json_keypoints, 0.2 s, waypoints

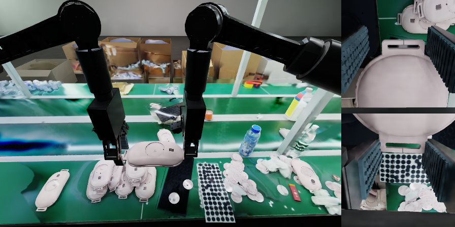R 400 -54 356, 0 0 -100, 100 1 0, 36. L 395 149 358, 1 0 -100, 100 0 1, 51. Base. Camera 107 0 736, 80 0 -61, 0 -100 1
{"right": {"points": [400.2, -53.7, 476.5, 371.7, -54.1, 356.6, 427.7, -53.7, 356.3]}, "left": {"points": [394.5, 149.1, 478.0, 430.8, 148.9, 358.2, 359.5, 148.9, 357.8]}, "base": [0.0, 0.0, 0.000]}

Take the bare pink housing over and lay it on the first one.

{"right": {"points": [401.0, -53.5, 483.0, 381.2, -53.8, 363.0, 421.4, -53.5, 363.1]}, "left": {"points": [394.4, 149.3, 477.8, 431.5, 149.1, 358.1, 358.7, 149.1, 357.6]}}
